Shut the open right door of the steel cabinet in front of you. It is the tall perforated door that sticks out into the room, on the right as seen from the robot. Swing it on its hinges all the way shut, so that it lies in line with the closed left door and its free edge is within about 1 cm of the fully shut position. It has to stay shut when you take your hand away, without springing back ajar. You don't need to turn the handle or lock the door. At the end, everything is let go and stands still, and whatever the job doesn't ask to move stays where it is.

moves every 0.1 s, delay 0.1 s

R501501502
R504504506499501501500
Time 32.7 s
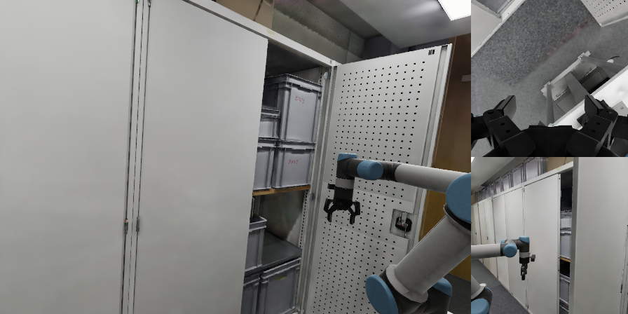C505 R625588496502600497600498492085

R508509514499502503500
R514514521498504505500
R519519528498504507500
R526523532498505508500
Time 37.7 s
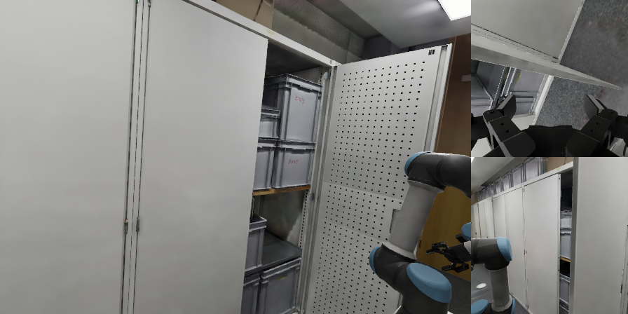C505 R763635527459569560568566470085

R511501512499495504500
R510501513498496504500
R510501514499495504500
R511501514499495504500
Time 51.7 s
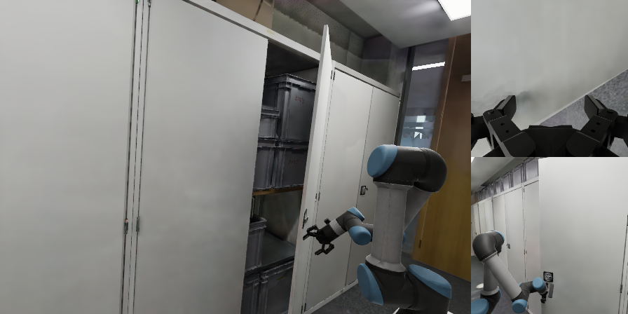C505 R608637540437574523569567474085

R484499509
R484499509
R485498509500501499500
R485499509
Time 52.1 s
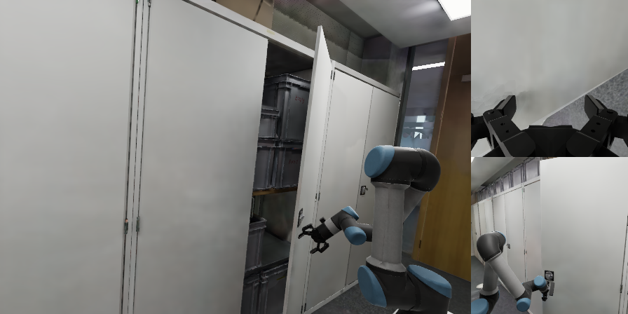C505 R602637542437574523569567473085

R485498509500502500500
R485499510
R485499510
R485499510501501499500
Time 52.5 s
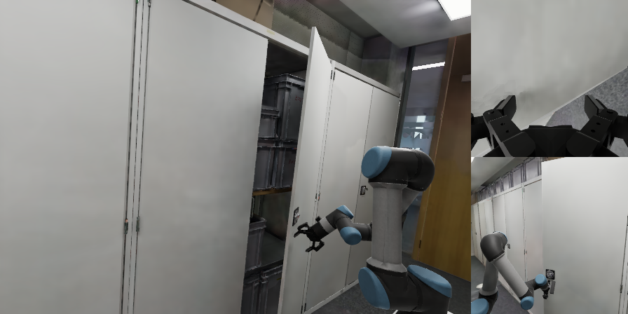C505 R597637545437574524569567472085

R485499510
R485498510501502500500
R485499511
R485499510
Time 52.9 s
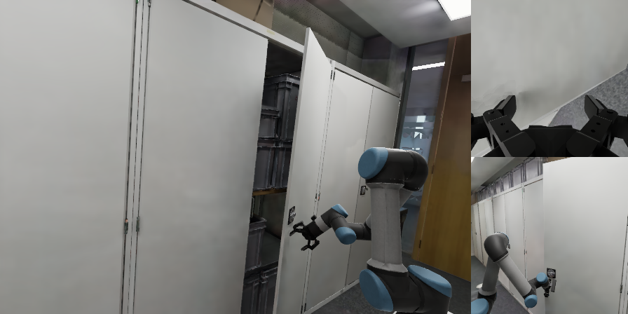C505 R592637548438574526568567471085

R485499511500501500500
R485499511
R485499511500502500500
R486499511
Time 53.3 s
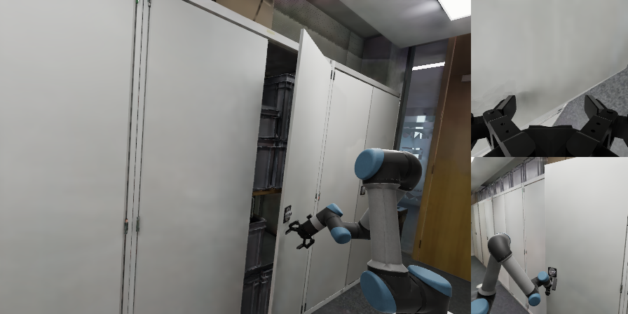C505 R587638551438574526568567470085

R486498511500502500500
R486498512
R485498511501502500500
R485499512
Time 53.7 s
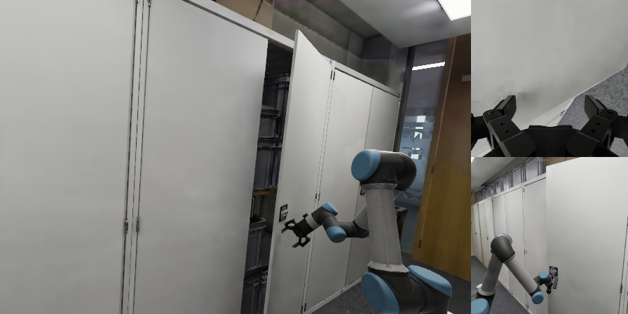C505 R582637555439574527567567468085

R486499511501502500500
R486499512
R486499512500502500500
R486499513
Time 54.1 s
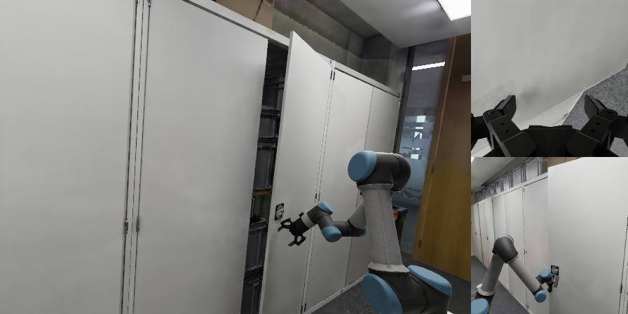C505 R577637558439574529567567467085

R486499512500502500500
R486498512
R486499512500502500500
R487499512501502500500
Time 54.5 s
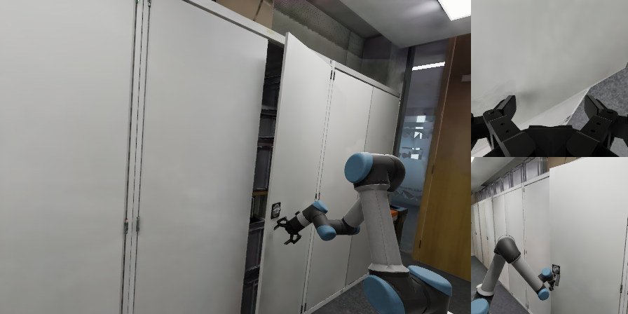C505 R573637562440574530566567466085

R487499512
R487499513501502500500
R486499513
R486499513500502500500
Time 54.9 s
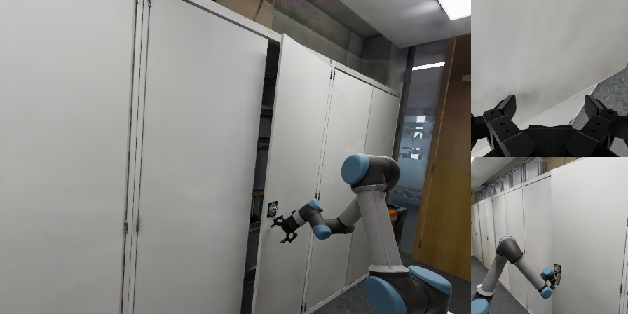C505 R569638566441574532565567464085

R487498512500502500500
R491499508
R492499507
R492499508500501500500
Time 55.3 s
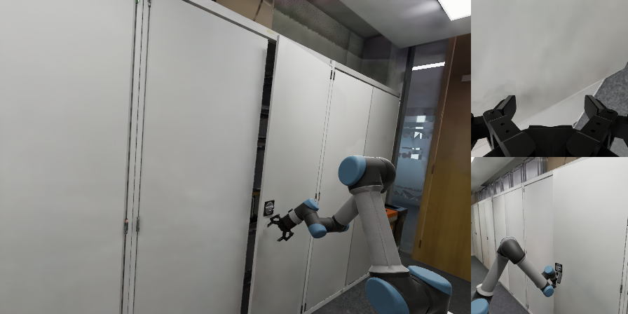C505 R565637569442574533564567463085

R491499510
R492500509
R492500508500501500500
R493499507
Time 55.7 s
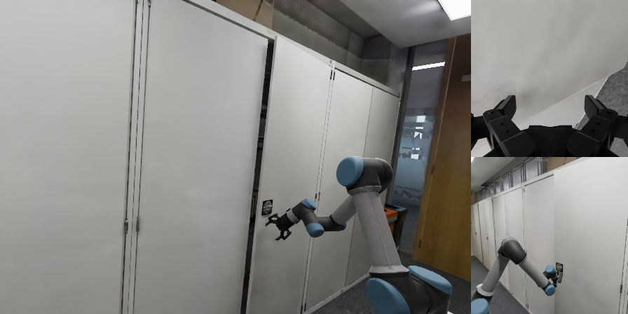C505 R563637572442574533564567462085

R493499506
R494499506500501500500
R494499505
R495499505
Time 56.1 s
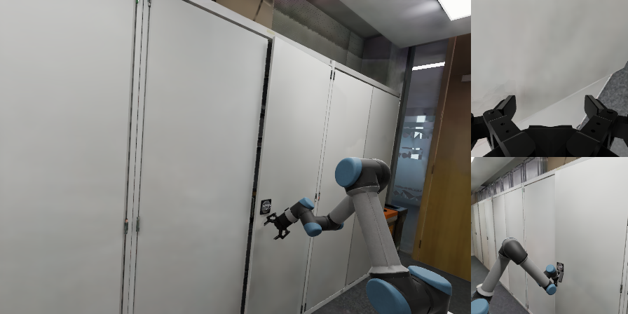C505 R561637574442574534564567461085

R495499504
R495500504
R496500504500501500500
R496500503
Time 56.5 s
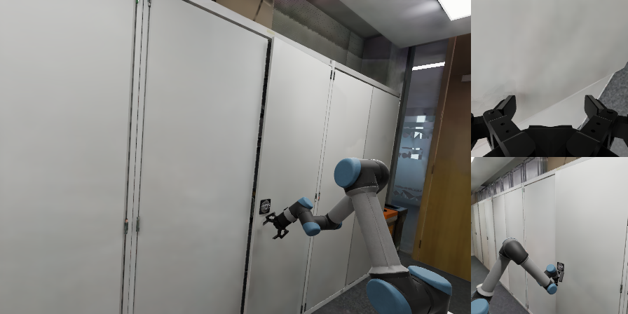C505 R560637575443574534563567461085

R496499503
R496499503
R497499504
R497499503
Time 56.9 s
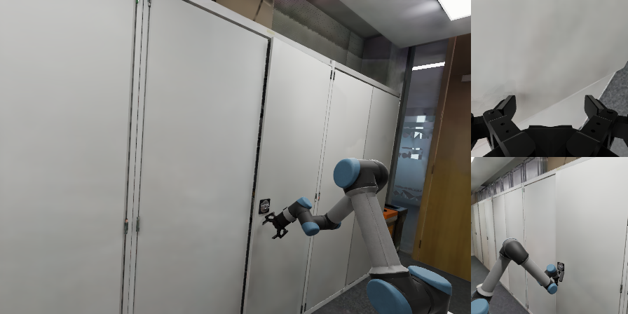C505 R559637576443574534563567461085

R497499503
R496499503
R496499503501501500500
R496499503
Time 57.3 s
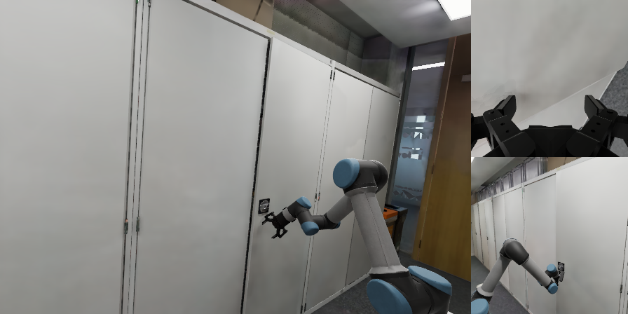C505 R558637577443574535563567461085

R497499503
R497500503
R497500502
R497500502
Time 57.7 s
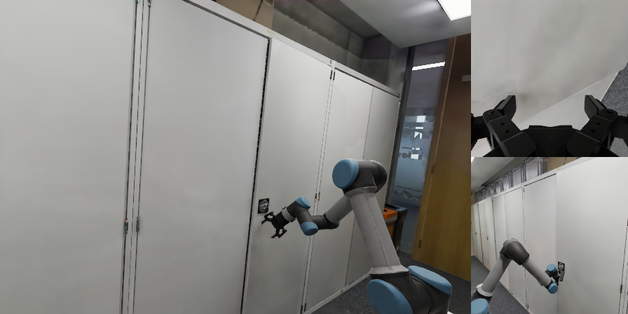C505 R558637577443574536563567461085

R498499501
R498499501
hold
R498499501
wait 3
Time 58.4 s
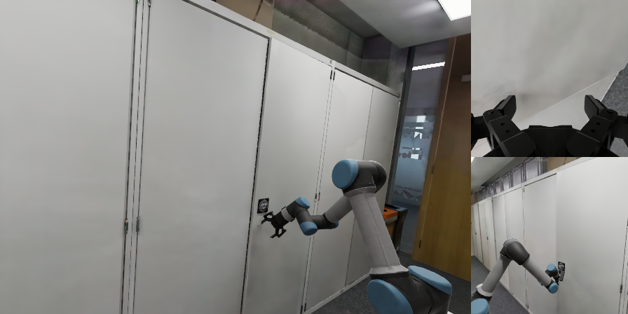C505 R557637578443574536563567461085

hold
R499500501
R499500502
R498500503
R498500503
R498500502
R498500502
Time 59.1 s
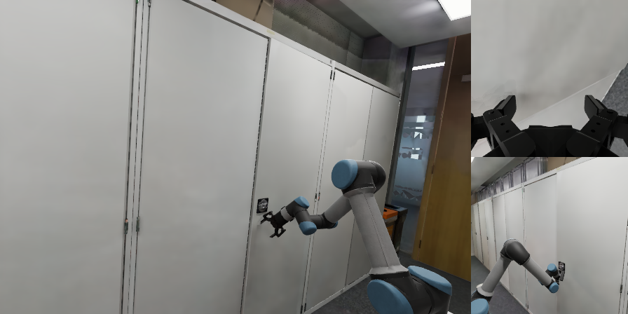C505 R556637579443574536563567461085

R498500502
R498500503
R499501502
R499501502
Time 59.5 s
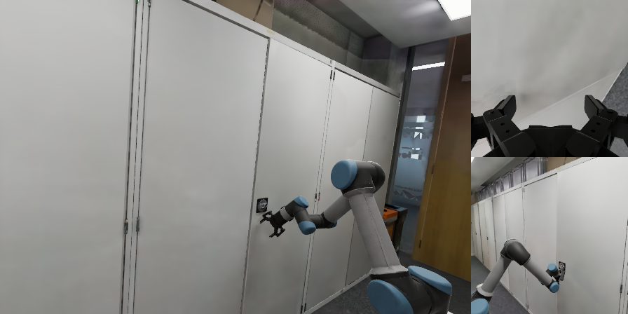C505 R556637580443574536563567461085

R499501502
R498500503
R498500502
R499500502
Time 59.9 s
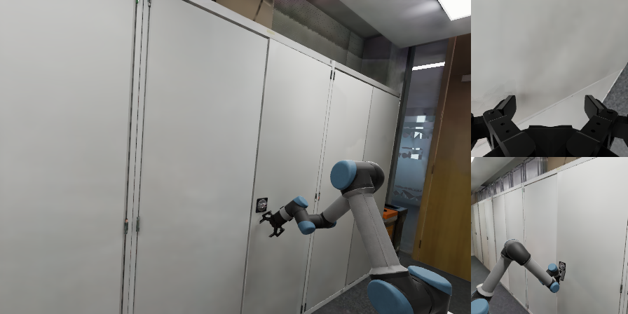C505 R555637580443574536563567461085

hold
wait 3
R505498494
R518495479
R532491459
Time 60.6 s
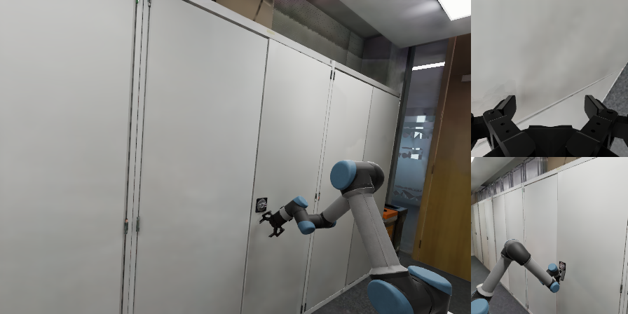C505 R557637578443574535563567460085

R541489445
R539489444
R529492459
R514495480
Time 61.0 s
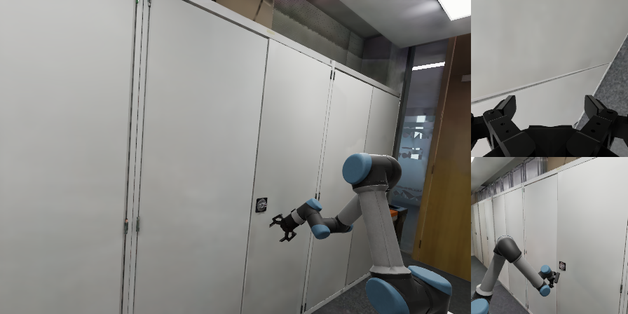C505 R570634560443574535563567460085

R504497495
R501497499
R501497500
R500498500
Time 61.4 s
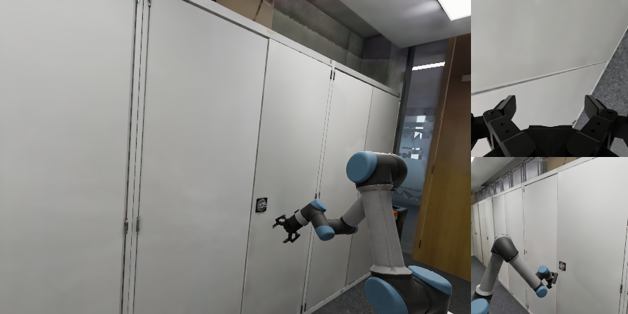C505 R572634559443574535563567461085

hold
hold
hold
hold
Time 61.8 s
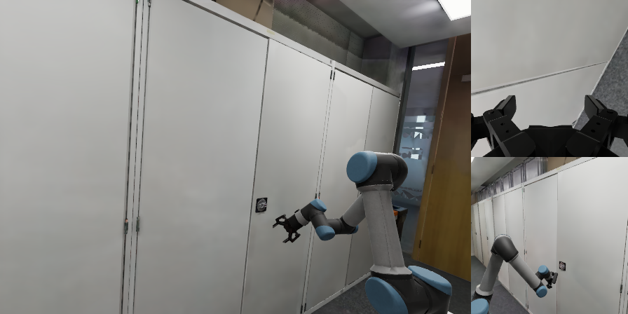C505 R571634559443574536563567461085

hold
hold
hold
hold
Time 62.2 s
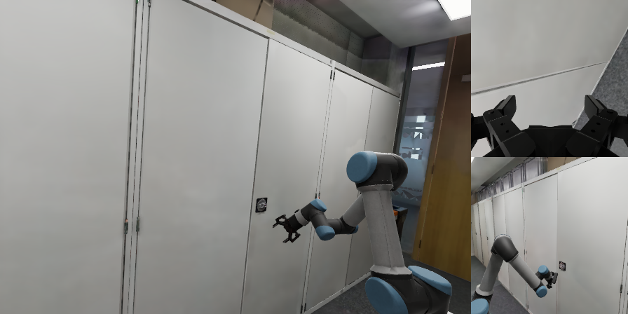C505 R571634559443574536563567461085

hold
hold
hold
hold
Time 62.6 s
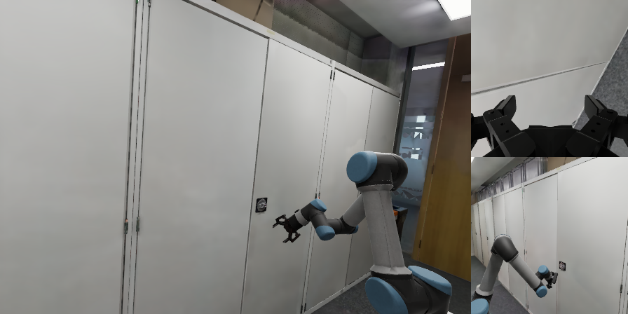C505 R571634559443574536563567461085

done
